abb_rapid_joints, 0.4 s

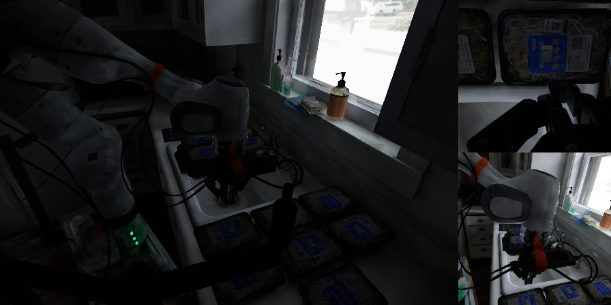R joints -20 -33 -27 -156 -17 125 -106, 244 -257 176, -2 1 -100, -96 27 2, 16. Camera -92 -675 673, 54 66 -53, 78 -63 0
MoveAbsJ [-19.5,-32.9,-27.0,-156.5,-17.4,124.8,-106.2], vmax, fine, tool0;
g_MoveTo 15.6;

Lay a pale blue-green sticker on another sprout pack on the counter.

MoveAbsJ [-21.5,-26.2,-36.1,-153.0,-19.5,130.2,-115.9], vmax, fine, tool0;
g_MoveTo 0.0;
